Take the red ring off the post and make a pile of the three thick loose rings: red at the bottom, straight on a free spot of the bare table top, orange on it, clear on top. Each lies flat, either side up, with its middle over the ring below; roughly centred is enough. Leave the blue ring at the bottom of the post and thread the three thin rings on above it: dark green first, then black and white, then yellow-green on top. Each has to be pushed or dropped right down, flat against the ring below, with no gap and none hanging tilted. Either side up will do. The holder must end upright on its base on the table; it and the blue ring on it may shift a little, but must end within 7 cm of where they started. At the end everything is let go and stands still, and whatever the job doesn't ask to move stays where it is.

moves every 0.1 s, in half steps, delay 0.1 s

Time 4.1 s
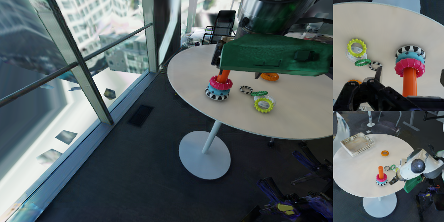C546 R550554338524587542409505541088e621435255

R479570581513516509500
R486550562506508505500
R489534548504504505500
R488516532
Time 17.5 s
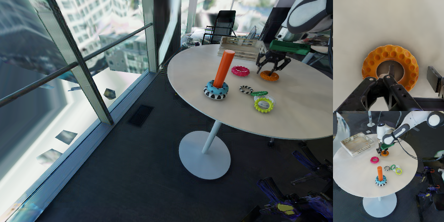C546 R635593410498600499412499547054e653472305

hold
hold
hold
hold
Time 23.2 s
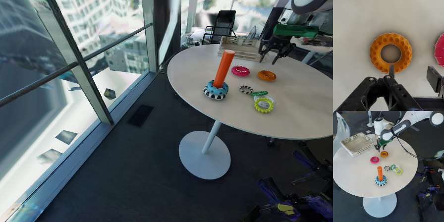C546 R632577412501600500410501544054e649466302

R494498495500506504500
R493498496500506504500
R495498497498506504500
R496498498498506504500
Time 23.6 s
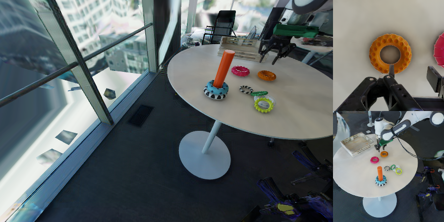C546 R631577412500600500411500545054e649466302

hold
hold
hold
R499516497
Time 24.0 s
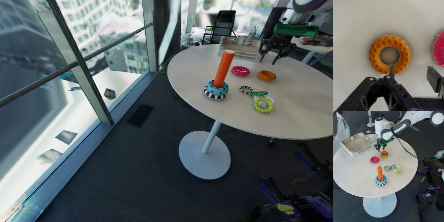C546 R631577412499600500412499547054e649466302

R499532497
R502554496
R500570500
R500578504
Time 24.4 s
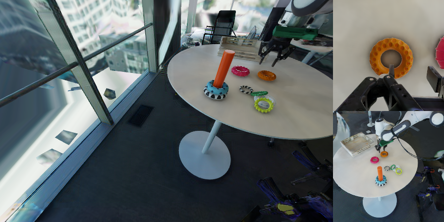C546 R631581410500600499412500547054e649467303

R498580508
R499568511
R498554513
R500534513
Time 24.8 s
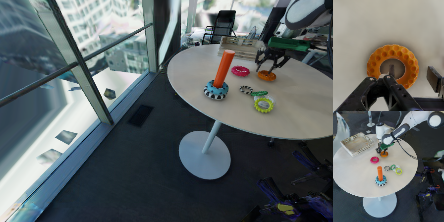C546 R631591409499600498412500547054e649470304

R499520515
R499512515
R499510515
R499510515
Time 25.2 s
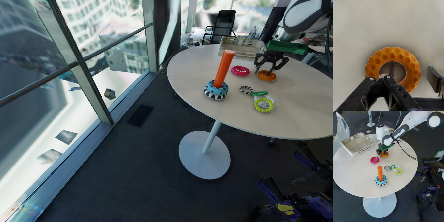C546 R631592409499600499412500547054e649471305

R499510515
R502510514
R503510513
R502508510
R501504507
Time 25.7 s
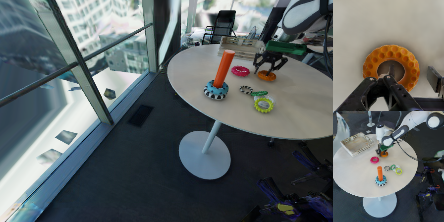C546 R631593411499600499412500547054e649472306

hold
hold
hold
R499498497
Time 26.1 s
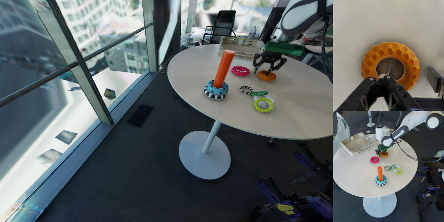C546 R631593412500600500412500547054e649473306

R500498496
R500498496
R500498496
R500500496
R500500496
R502500496
R502500496
R502500496
R502500496
R502500496
R500500496
R500500496
R500500496
R500500496500498500460
R501498498500498500460
R501498498500500500460
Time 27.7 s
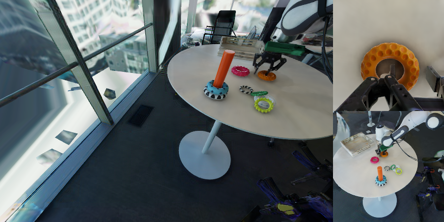C546 R631593411499600499412500547040e649473306

R500498500500500500460
R500498500500500500470
R500496500500500500480
R500480500500500500485
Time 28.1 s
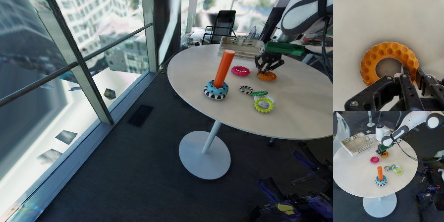C546 R631593411499600499412500547015e649473306

R500462500500500500485
R498426499500488500485
R496396498500478500490
R453398505500462500490
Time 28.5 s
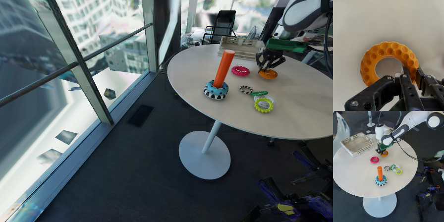C546 R631587412500600500410500544015e648470305

R410412512500450500490
R375444519499444502490
R358472526500444500490
R371494533500446500490
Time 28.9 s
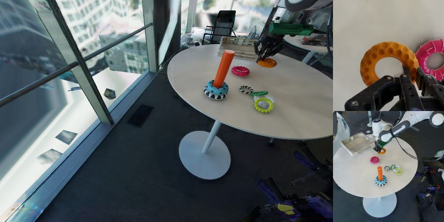C546 R616574412499600500402499521015e645467303

R384508537500450500490
R415530539500462500490
R438546538499472502490
R465562534499482502490
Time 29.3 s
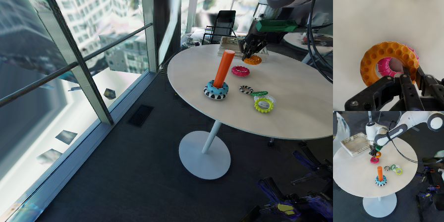C546 R600575414500600499400500501015e639472306

R481570528499488502490
R491562527502492501490
R493552526502494501490
R493532526504494500490
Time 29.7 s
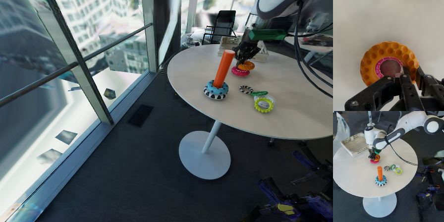C546 R598584414500600497400500498015e637477309

R492518525504494500490
R492510525506494501490
R493506523506494501490
R493508523504494500490
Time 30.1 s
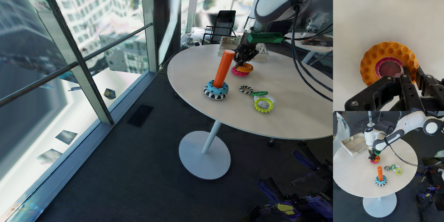C546 R598585415500600497400500498015e637479309

R494508521504494500490
R494508520
R495508513
R498506508
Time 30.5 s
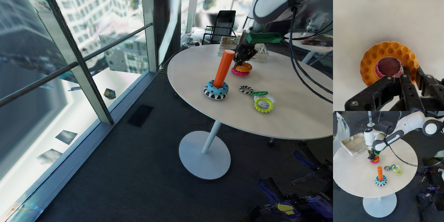C546 R597586417500600499400500495015e636481310

R500502504
hold
hold
R499498497
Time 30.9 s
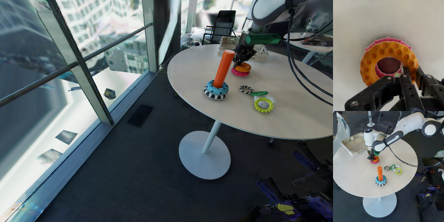C546 R597586418500600500400500495015e635481310

R498498495
R498500495
R498500495
R498498495
R498498495
R498500495
R498500495
R498500495
R500498496
R500498496
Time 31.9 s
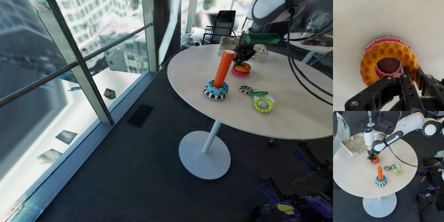C546 R597586418500600500400499496015e635482310

R500498496
R502498496
R502498496500500500539
R502498496500500500539
R502498496500500500538
R501496498500500500528
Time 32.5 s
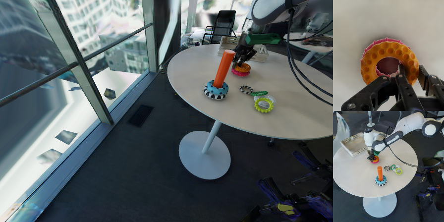C546 R597586418500600499400500496040e635481310

R501496498500500500519
R503496499500500500509
hold
hold
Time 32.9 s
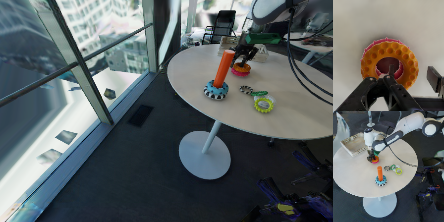C546 R597586418500600499400500495054e635481310

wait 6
R498502499
hold
hold
hold
hold
R499482502
R499466502
R500436500492494498500
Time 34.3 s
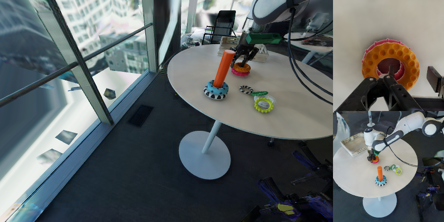C546 R597584418500600499400500495054e635480310

R500412496484488496500
R499416463469476491530
R494430434459468488530
R490460396451462486527
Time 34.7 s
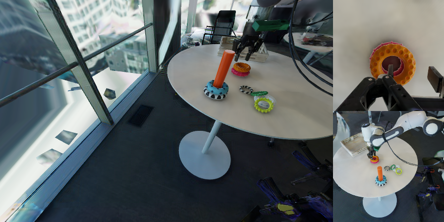C546 R599572412504599486401502485066e634479309

R489484373449462485517
R492500363448462487508
R497502361449462485500
R506508375453464487500
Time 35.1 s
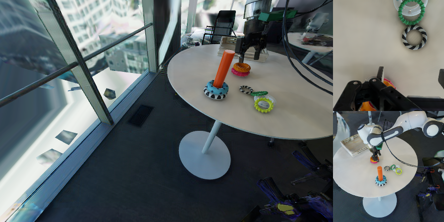C546 R597570388518590460408502462084e629479308

R510514388457466487500
R517526414473478491500
R521538437488488494500
R526536457496494494500
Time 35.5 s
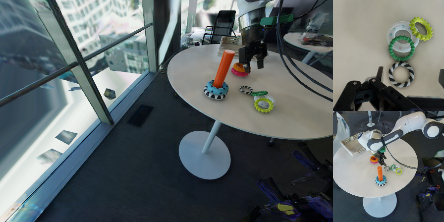C546 R597574374526581448413497452084e627478308

R526528475
R522514489
R513506500505498498500
R509500505505500498500
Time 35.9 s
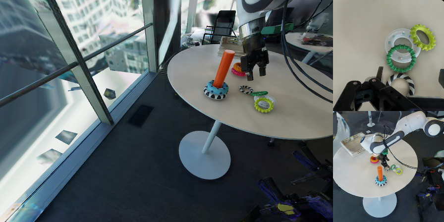C546 R599577371527581447413497451084e629476307

R504500509505500498500
R503502511505500498500
R503502511505500498500
R504502509
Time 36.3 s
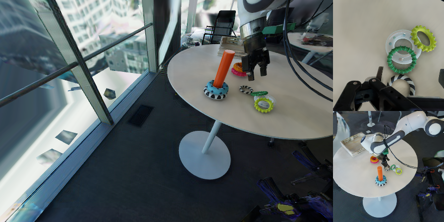C546 R599576371527581448413497451084e629475307

R505502507
R504502505
R503502504
hold
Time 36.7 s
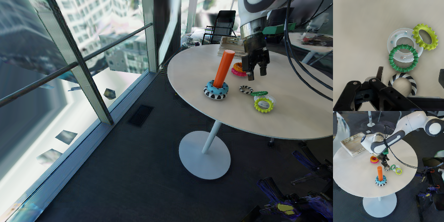C546 R600577372528582449413498450084e629475307

hold
hold
hold
hold
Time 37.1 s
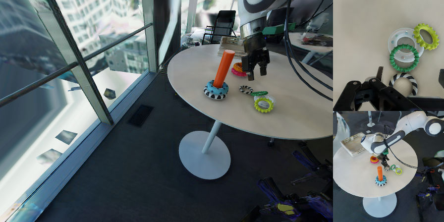C546 R600577372528582449413499451084e629475307

hold
R505514494502506501500
R512528486502512501500
R520548474504520502500
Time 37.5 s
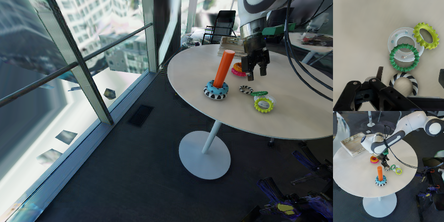C546 R600578372527582450412500452084e630475307

R525558464503526504500
R525558456501522503500
R519552454500516504500
R509536460498508504500
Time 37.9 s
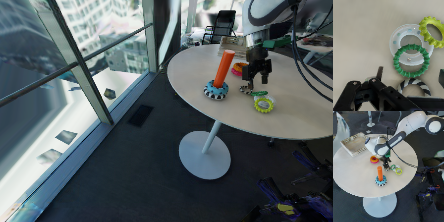C546 R605588368523583449408501460084e634474307

R502524465498506504500
R497508476
R497498485
R497492492
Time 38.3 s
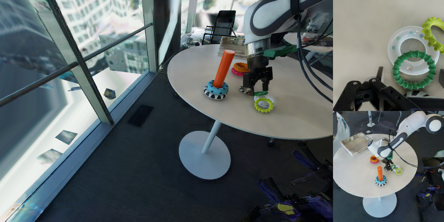C546 R605592364523583449408501461084e635473306

R498492495498504504500
R497492496498504504500
R496494495498504504500
R497496496
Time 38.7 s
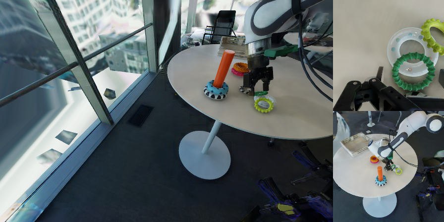C546 R605592364522583449408501462084e636472306

R499498497
hold
hold
hold
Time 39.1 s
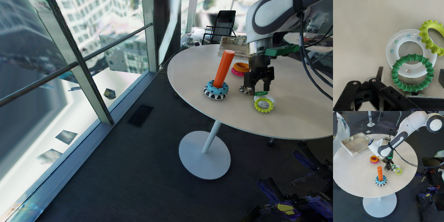C546 R605591363520583448407500464084e636471306

hold
hold
R499500502499498502460
R499500502500500500460
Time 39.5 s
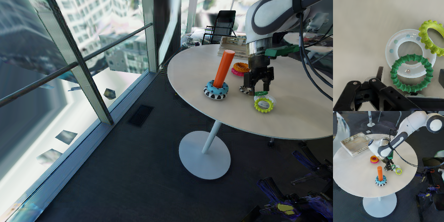C546 R605591363521583448407500463076e635471306

R501500503500500500460
R501500503500500500460
R496480507500500500460
R495462511500500500460
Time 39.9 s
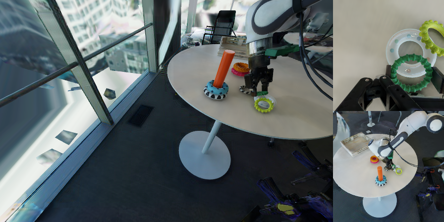C546 R605591364520583448407500463063e635470305

R489422521508504502460
R483386529516508504490
R464352522522512505490
R449332512529514506490
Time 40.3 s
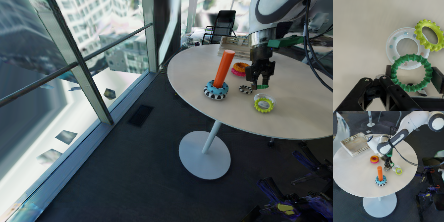C546 R602579369517587454406499465063e635464301

R435328496531516505490
R430332487534518504490
R424342481534520504490
R421350482534520504490
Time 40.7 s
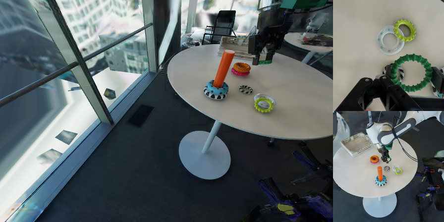C546 R590552371510594469405500470063e633451289

R407372484538522506490
R394390488541524508490
R387436487539524507490
R386472486536524505490
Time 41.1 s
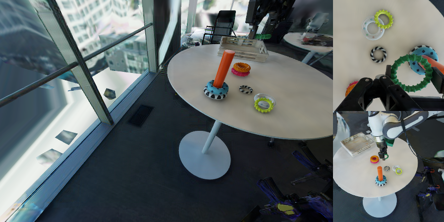C546 R574532371503599489402500479063e631442277

R407516488525520504490
R428542492519516503490
R462562500512512499490
R484572505506508496490
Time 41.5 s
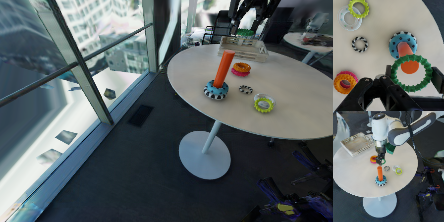C546 R560535368498600500401498486063e628440272

R495566509505506496490
R499558511503504495490
R499540511503504495490
R499524511503504495490
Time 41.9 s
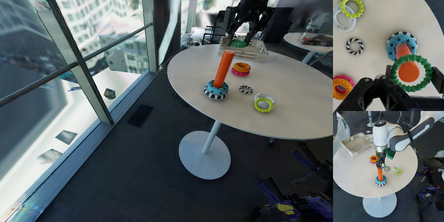C546 R560542368498600500401498486063e628440273

R497514510503504495490
R497510510503504495490
R497510510503504495490
R496508507
